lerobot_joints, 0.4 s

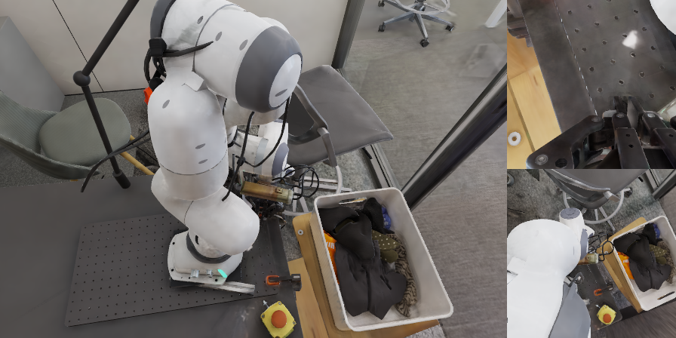R joints 47 3 0 -172 -23 144 -4, 132 100 142, -17 -48 -86, -95 31 1, 10. Camera 76 -287 1028, 5 56 -83, 100 -9 0
{"j1.pos": 46.5, "j2.pos": 3.3, "j3.pos": -0.2, "j4.pos": -172.0, "j5.pos": -22.5, "j6.pos": 144.3, "j7.pos": -4.1, "grip.pos": 12}

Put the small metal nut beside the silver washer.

{"j1.pos": 42.3, "j2.pos": -3.1, "j3.pos": -4.5, "j4.pos": -168.8, "j5.pos": -19.5, "j6.pos": 136.5, "j7.pos": -7.9, "grip.pos": 0}
